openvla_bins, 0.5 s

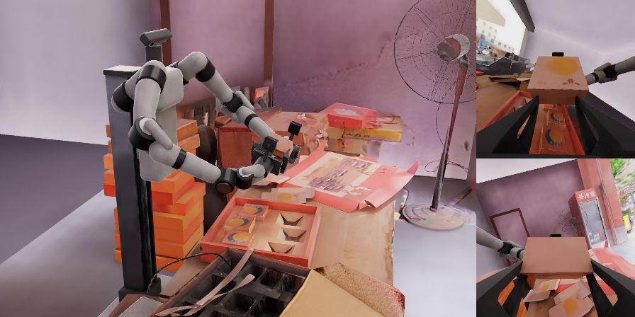R 131 -40 1718, 47 -60 65, 88 41 -25, 80. L 149 -29 1796, -27 3 -96, -88 -41 23, 56. Camera 824, 0 -94 -34

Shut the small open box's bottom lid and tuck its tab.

129 128 126 127 129 128 216 128 131 138 128 129 129 168
